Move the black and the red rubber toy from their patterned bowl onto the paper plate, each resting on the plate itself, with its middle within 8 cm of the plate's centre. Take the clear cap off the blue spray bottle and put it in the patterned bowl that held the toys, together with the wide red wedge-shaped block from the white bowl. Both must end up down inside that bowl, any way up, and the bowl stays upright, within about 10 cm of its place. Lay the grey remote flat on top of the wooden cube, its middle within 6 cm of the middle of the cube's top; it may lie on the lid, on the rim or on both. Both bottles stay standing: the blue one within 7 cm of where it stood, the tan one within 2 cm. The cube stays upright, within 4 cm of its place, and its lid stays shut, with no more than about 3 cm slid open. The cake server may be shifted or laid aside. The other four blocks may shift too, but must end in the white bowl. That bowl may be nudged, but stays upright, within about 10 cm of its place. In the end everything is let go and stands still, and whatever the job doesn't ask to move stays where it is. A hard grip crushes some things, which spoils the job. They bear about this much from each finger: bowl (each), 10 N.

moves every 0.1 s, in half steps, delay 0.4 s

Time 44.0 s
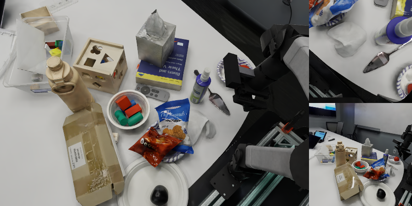C564 R571641325472596500507502600067

R540500587504498506500
R540502585
R540502579500500506500
R537504578498500506500
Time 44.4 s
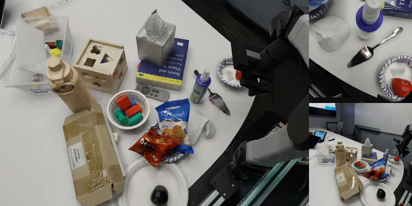C564 R577642339471596501507501600067

R537506576496500506500
R525506546496500506500
R521510537494500506500
R518510531494500506500
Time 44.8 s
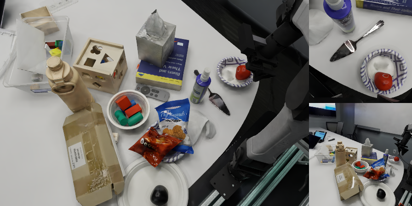C564 R584642354470595503506499600067

R521510539494500506500
R518510531496502506500
R511516517496502506500
R507520510496502506500
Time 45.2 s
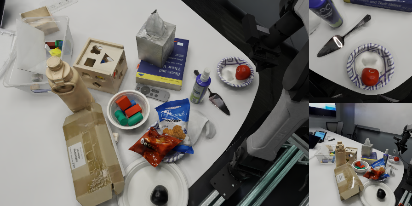C564 R588643363469595502506500600067

R505522510496502506500
R507524514
R507522516
R509520517
